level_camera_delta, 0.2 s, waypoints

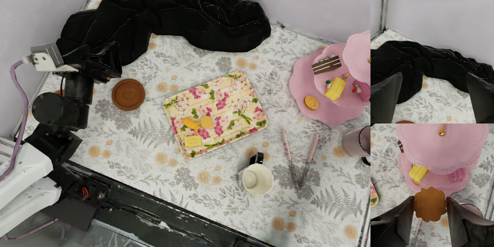R 444 500 163, 5 59 81, 100 -1 -5, 43. L -205 507 293, 11 -10 99, 91 -39 -14, 86. Camera 765, 0 98 21, 100 0 0

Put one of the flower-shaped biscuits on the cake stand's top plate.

R525487507499480503493 L500500500
